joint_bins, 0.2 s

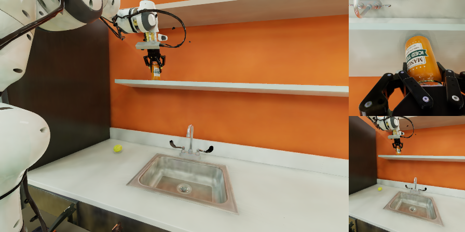R joints 11 16 -15 -65 6 107 -7, 729 -8 576, 45 2 -89, -2 100 1, 58. Camera -91 -364 423, 96 25 -15, 26 -96 5

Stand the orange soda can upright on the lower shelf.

128 129 128 130 129 127 128 50
